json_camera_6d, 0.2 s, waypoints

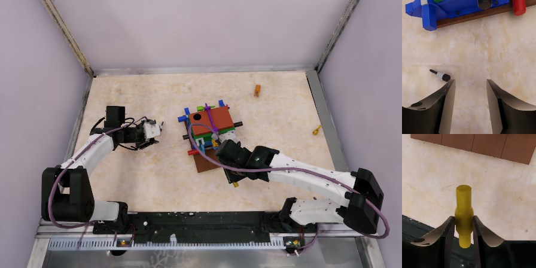R 108 142 876, -21 9 97, 90 -38 23, 21. L -177 10 967, 78 -2 63, 19 96 -19, 39. Camera 945, -3 -49 -87
{"right": {"position": [0.108, 0.142, 0.876], "rotation": [-0.390, -0.921, -0.003, 0.897, -0.380, 0.225], "gripper": 0.021}, "left": {"position": [-0.177, 0.010, 0.967], "rotation": [0.603, -0.270, -0.751, 0.188, 0.963, -0.194], "gripper": 0.039}}

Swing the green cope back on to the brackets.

{"right": {"position": [0.143, 0.106, 0.879], "rotation": [-0.400, -0.910, -0.112, 0.889, -0.415, 0.196], "gripper": 0.000}, "left": {"position": [-0.165, 0.005, 0.970], "rotation": [0.638, -0.125, -0.760, 0.205, 0.979, 0.011], "gripper": 0.040}}
